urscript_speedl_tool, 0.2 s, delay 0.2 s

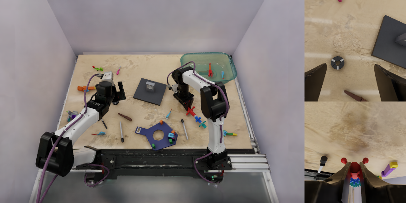R 212 914 463, 13 97 -19, 81 1 59, 18. L -205 819 509, 5 54 84, 99 -15 4, 86. Camera 954, 0 87 48, 100 0 0

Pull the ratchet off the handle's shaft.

speedl(in_tool([-0.001, 0.002, 0.004, 0.00, 0.00, 0.00]), a=5) # right
rq_move(255) # right
speedl(in_tool([0.000, 0.000, 0.000, 0.00, 0.00, 0.00]), a=5) # left
rq_move(0) # left
